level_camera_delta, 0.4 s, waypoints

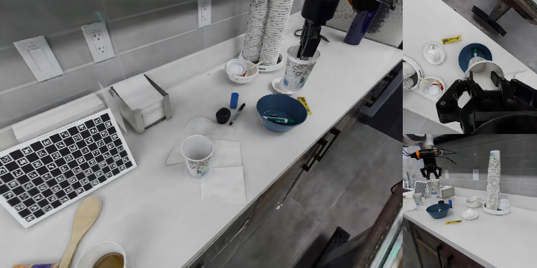R 293 297 575, 5 100 1, -26 3 -97, 50. Camera 556, 1 73 68, 100 -1 0

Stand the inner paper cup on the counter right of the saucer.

R552503533500496505501
